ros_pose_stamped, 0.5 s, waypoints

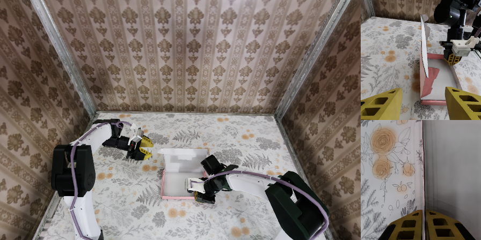R 224 -57 25, -7 50 -87, 100 1 -8, 1. L 367 150 171, -5 -95 -32, -99 1 15, 44. Camera -81 7 856, 67 2 -74, 3 -100 0
right_pose: {position: {x: 0.2236, y: -0.0567, z: 0.0250}, orientation: {x: -0.688, y: -0.678, z: -0.156, w: 0.208}}
right_gripper: {position: 0.0011}
left_pose: {position: {x: 0.3667, y: 0.1502, z: 0.1712}, orientation: {x: 0.601, y: -0.544, z: 0.368, w: 0.455}}
left_gripper: {position: 0.0435}

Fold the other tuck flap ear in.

right_pose: {position: {x: 0.2238, y: -0.0566, z: 0.0250}, orientation: {x: -0.688, y: -0.678, z: -0.156, w: 0.208}}
right_gripper: {position: 0.0000}
left_pose: {position: {x: 0.3585, y: 0.1503, z: 0.1721}, orientation: {x: 0.612, y: -0.501, z: 0.351, w: 0.501}}
left_gripper: {position: 0.0445}
